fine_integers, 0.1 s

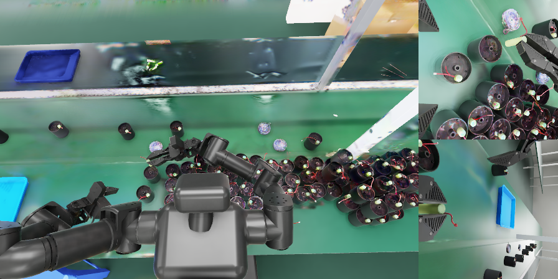R 347 261 167, -17 92 -35, 98 18 0, 15. L 167 353 174, 41 -40 -82, -69 -72 0, 97. Camera -101 -36 1227, 46 1 -89, -2 -100 -2
34663,26097,16719,-13084,-15726,-9112,1541,16675,35280,17376,25954,-10494,8184,9744

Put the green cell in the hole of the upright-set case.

34379,27059,14673,-13104,-15674,-9122,0,16676,35292,17372,25955,-10495,8183,9862
